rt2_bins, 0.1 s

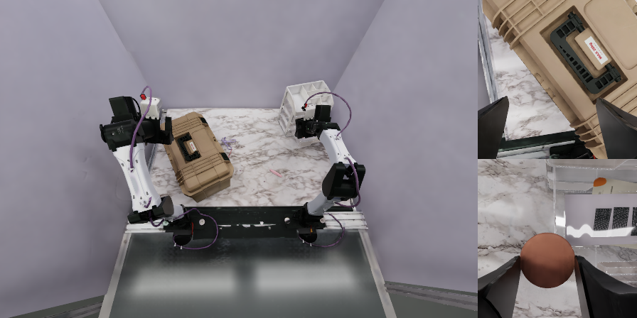R 428 -314 178, 67 14 -72, 24 -97 3, 53. L 269 339 371, 70 -12 -71, -17 -99 0, 86. Camera -173 42 953, 49 -2 -87, -2 -100 1

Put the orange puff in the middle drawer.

0 132 122 129 128 127 128 132 128 128 128 128 128 128 0
